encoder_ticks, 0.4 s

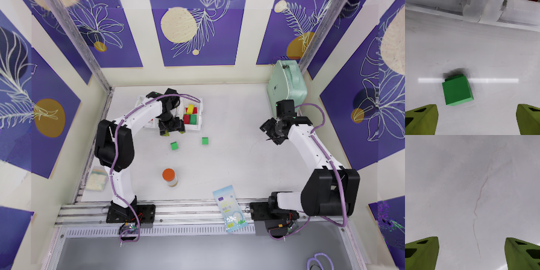R joints -1 78 57 -45 0 45, 317 -314 124, 41 -1 -91, -66 -69 -29, 50. L joints -23 114 93 -65 7 -28, 354 130 86, 1 -13 -99, 9 -99 13, 60. Camera -112 -8 853, 51 0 -86, -2 -100 -1
2034,2931,2700,1538,2045,2563,50,1781,3341,3107,1305,2128,1731,60

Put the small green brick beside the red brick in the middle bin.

2034,2931,2700,1538,2045,2563,50,1760,3300,3070,1276,2083,1568,60
